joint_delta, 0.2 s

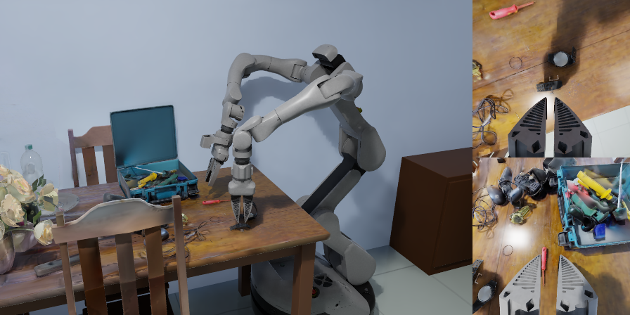R joints 55 -12 -124 -86 169 -10 -54, 585 11 104, 34 -1 -94, -1 -100 0, 43. L joints -57 46 138 -79 -22 0 -59, 546 321 63, 0 -1 -100, -93 36 0, 18. Camera 1073 1679 850, -33 -88 -34, -94 35 0

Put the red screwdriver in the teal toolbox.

R473513509508482518494501 L500500500500500500500501
